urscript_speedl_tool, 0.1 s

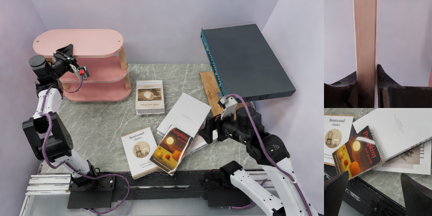R 196 694 333, -52 56 64, 84 22 50, 81. L -389 610 676, 49 0 87, 1 100 0, 16. Camera 966, 1 85 52, 100 -2 0

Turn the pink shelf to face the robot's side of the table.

speedl(in_tool([0.000, 0.000, 0.000, 0.00, 0.00, 0.00]), a=5) # right
rq_move(25) # right
speedl(in_tool([0.001, -0.008, -0.005, 0.00, 0.00, 0.00]), a=5) # left
rq_move(255) # left
